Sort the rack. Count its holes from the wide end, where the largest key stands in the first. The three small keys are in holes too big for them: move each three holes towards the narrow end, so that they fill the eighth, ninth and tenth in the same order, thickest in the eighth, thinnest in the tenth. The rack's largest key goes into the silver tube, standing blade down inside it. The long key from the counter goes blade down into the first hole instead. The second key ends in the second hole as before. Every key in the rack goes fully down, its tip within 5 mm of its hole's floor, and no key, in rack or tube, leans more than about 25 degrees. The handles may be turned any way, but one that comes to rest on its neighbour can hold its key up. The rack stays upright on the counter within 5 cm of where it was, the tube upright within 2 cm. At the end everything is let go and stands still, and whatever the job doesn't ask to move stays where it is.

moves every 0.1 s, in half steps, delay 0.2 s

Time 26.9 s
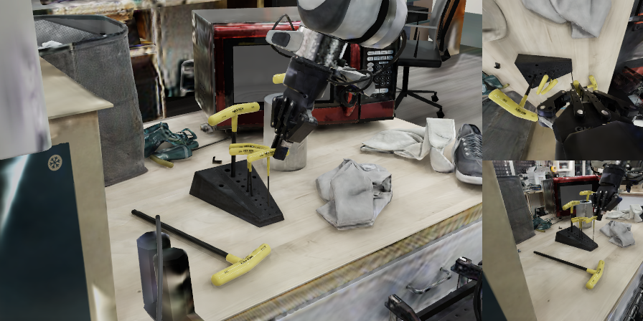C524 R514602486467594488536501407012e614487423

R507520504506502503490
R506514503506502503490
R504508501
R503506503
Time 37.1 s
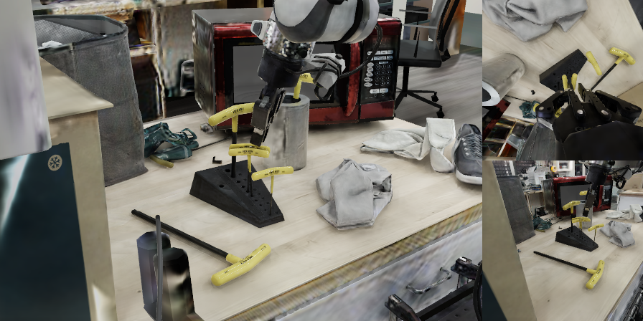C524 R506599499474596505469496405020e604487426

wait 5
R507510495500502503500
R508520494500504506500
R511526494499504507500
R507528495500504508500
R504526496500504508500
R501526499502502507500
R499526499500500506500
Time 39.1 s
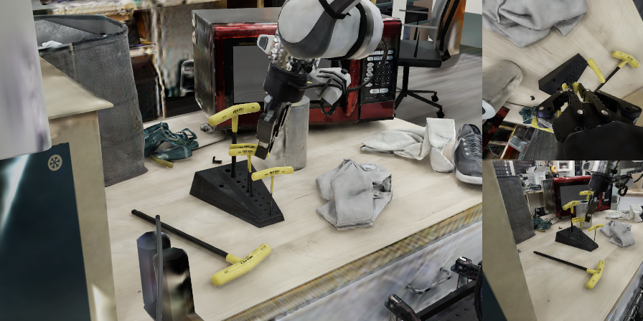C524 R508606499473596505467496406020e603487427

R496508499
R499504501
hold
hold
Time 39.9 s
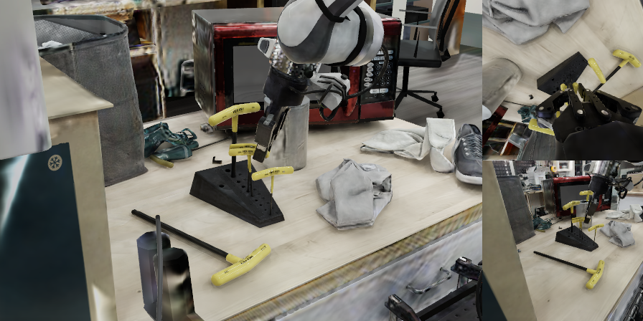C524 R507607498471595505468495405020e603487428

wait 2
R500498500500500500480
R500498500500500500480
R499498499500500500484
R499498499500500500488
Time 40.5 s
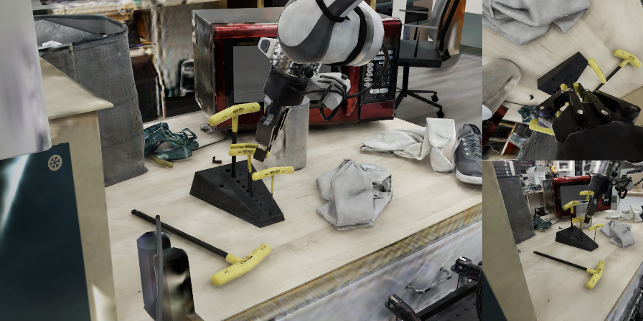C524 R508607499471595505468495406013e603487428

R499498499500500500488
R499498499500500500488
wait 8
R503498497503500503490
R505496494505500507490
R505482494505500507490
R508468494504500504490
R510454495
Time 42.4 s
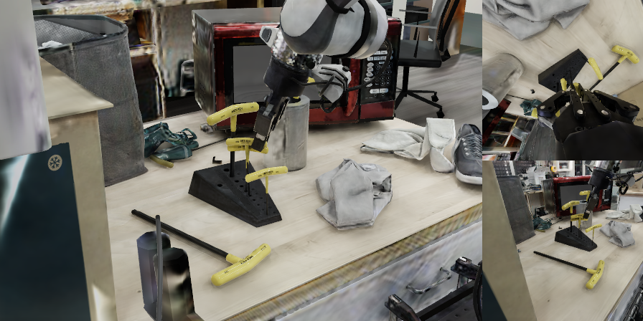C524 R506600498467594508469497405013e607487424

R524460476503434500490
R524476473503424500490
R521488471501418501490
R518494468501418501490
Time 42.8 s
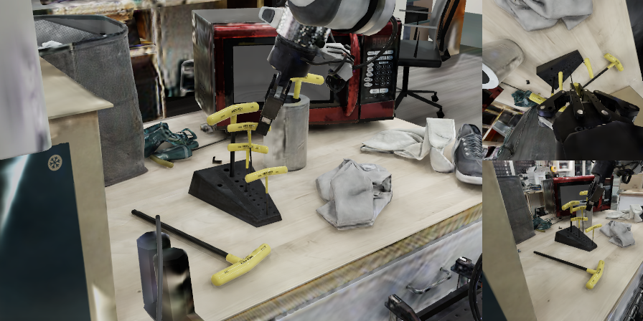C524 R509592496466594501496500400013e611487421

R515494468501416501490
R513494474501428501490
R509496478500440503490
R506498487499462501490
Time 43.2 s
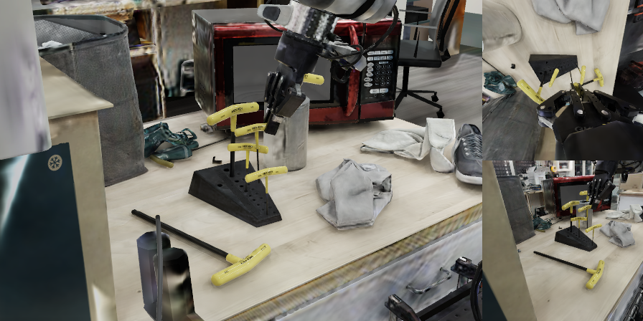C524 R511591491468594490536502407013e613487422

R504502493497478500490
R501504496497490500490
R500506497496494499490
R501506499
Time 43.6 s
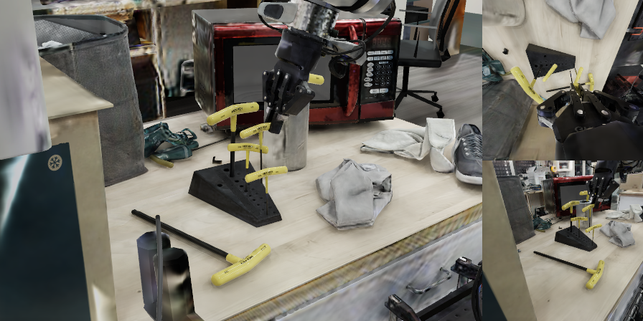C524 R512590490469594486550504413013e613487423

R501506499
R501504501
R499504501
hold
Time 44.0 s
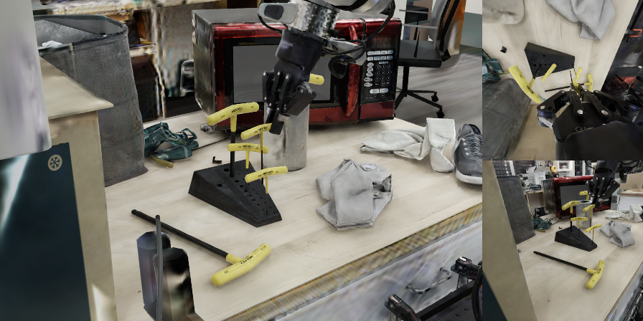C524 R512591490470594484551502414013e613487423

hold
hold
hold
hold
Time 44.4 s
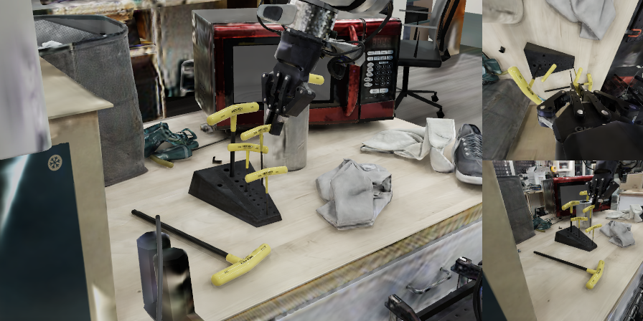C524 R512591490470594483551501414013e612487424

hold
R503516503
R504532504499502501490
R504532504
R506542505
R505542507502502504490
R505542507
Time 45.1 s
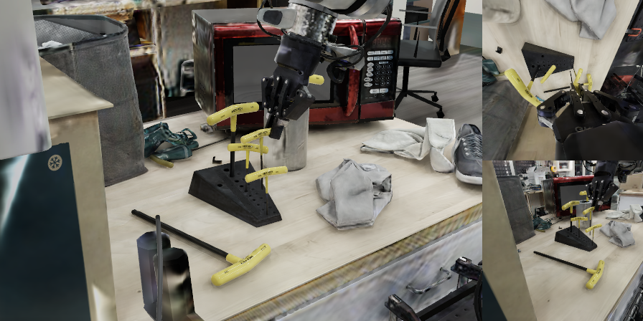C524 R512594490470593481551499414013e611487425

R505536507
R505532507
R503528506
R504526504503504503490
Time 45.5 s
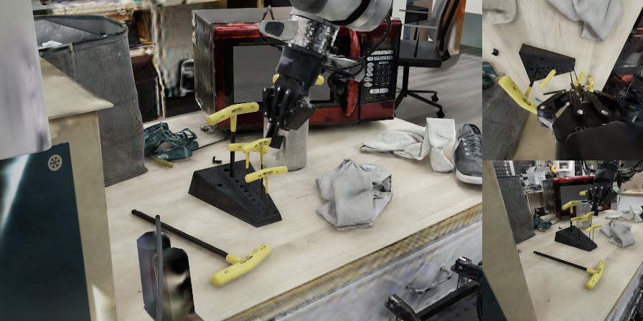C524 R512599491469593481551499414013e609487427

R504528504
R506528505
R506524505
R504518504
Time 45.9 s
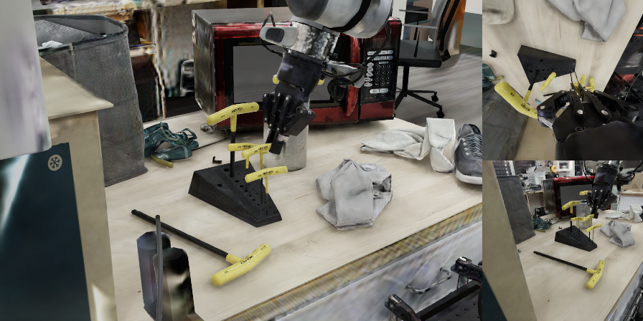C524 R512601491468593480550499414013e608487428

R503512503
R503508503
R504508501
R504506501
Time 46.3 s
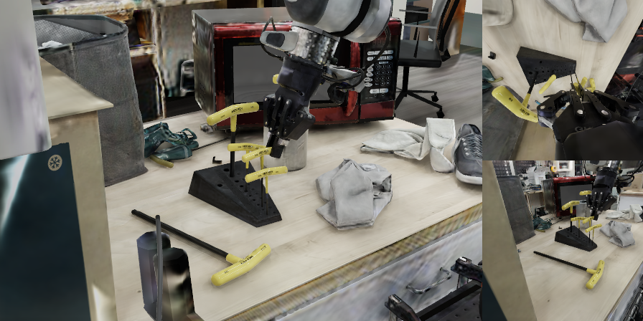C524 R513603491468593481550499413013e607487429

R504504498
hold
R501496499
R501496499
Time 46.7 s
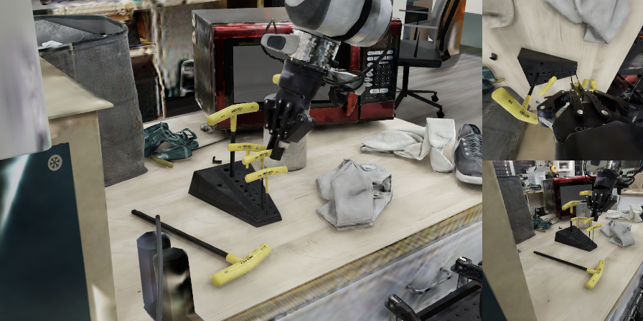C524 R513604492468593482550501413013e607487428

R501494499
R501494499
R501496499
R503498497
hold
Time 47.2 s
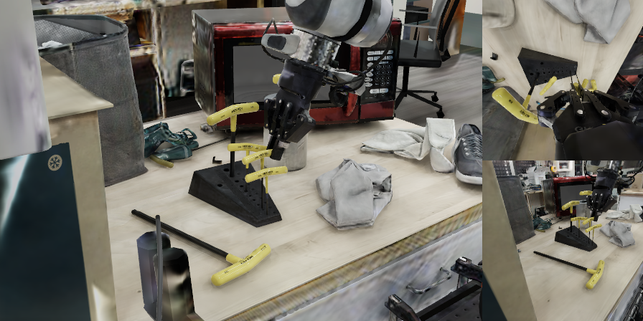C524 R513604492467593483550501413013e607487428

hold
hold
hold
hold
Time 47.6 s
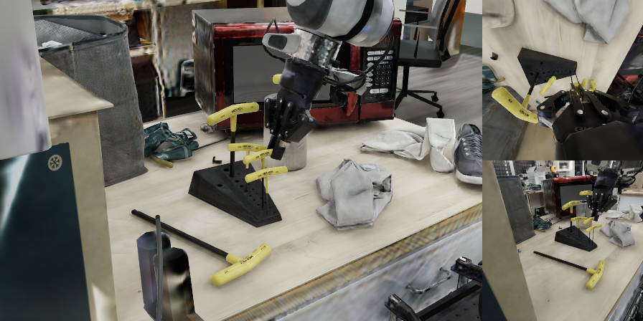C524 R513604491467593482549501413013e608487428

R500504500
R499508501
R499510501
R499514501
R497512503
R496512504
R496510504
R495508506
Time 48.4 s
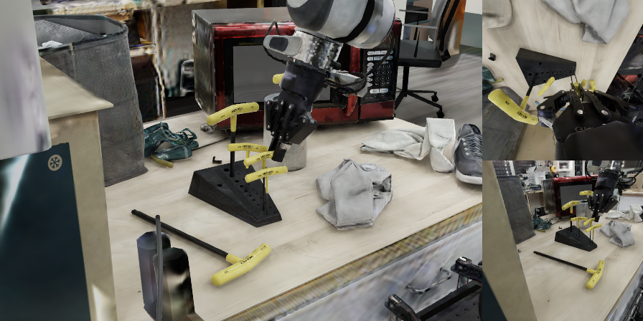C524 R514604491467593482550501413013e608487428

R495508506
R495508506
R495508506
R496508504
R496508504
R496508504
R497508506
R497508506
R499508504
R497508503
R497508503
R497508503
R497508503
R497508503
R497508503
R497500503
R497492503
R499484501
R500476503
R500482503
R501490501
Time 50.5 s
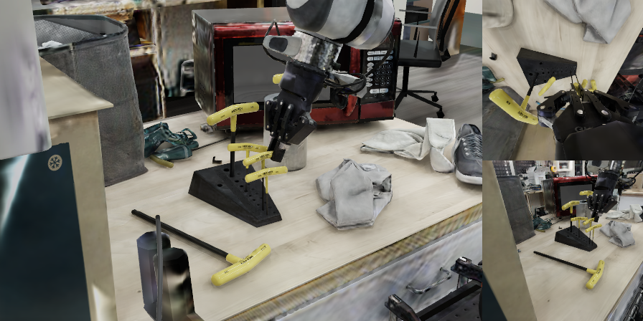C524 R513604491466593483549502413013e608487428

R503496500
R503496500
R503494500
R503492500
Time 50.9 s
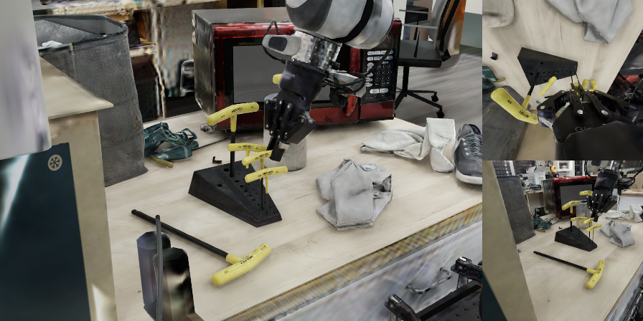C524 R513604491467593483549502413013e607487428

R503492500
R503492500
R503492500
R503492500
R503492500
R503494500
R504494498
R504496498
R504498498
R504498498
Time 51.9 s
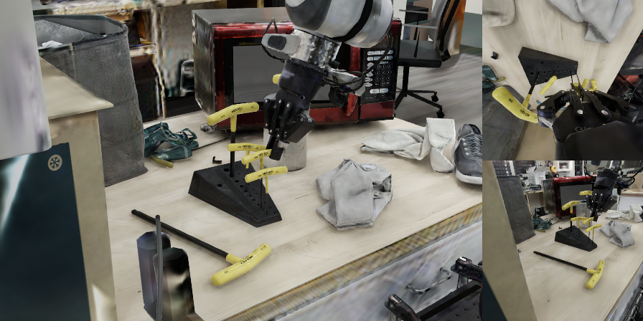C524 R513604491467593483550502413013e607487428

R503498500
hold
hold
R503498500501500501490
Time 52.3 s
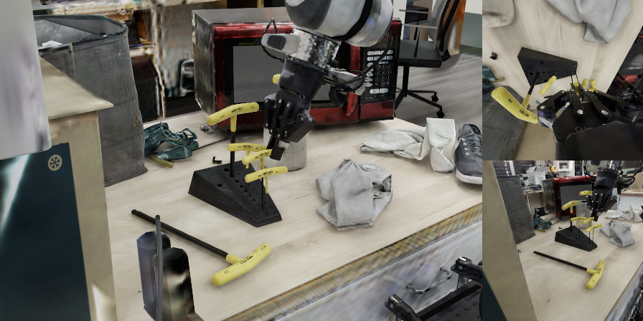C524 R513604491467593482550501413013e607487428

R503498500503500503490
hold
hold
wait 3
R503504500
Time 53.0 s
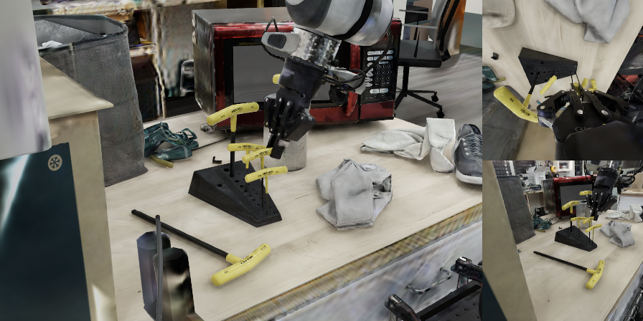C524 R513603492467593483550501413013e608487428

hold
hold
hold
hold
